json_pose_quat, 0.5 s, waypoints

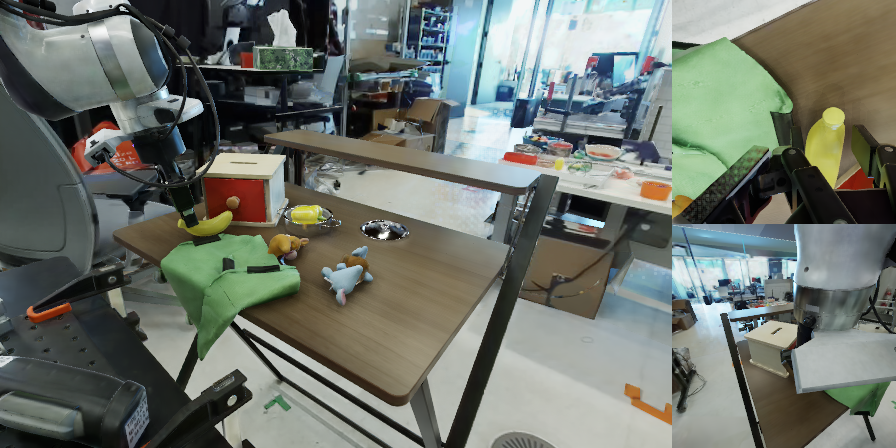R 514 295 43, 20 -10 -98, 26 96 -5, 41. Camera 239 -348 323, 66 64 -40, 71 -71 3
{"arm": {"position": [0.514, 0.295, 0.043], "rotation": [0.105, 0.127, 0.986, -0.037], "gripper": 0.041}}

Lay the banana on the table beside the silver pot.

{"arm": {"position": [0.525, 0.298, 0.026], "rotation": [0.116, 0.136, 0.983, -0.040], "gripper": 0.042}}
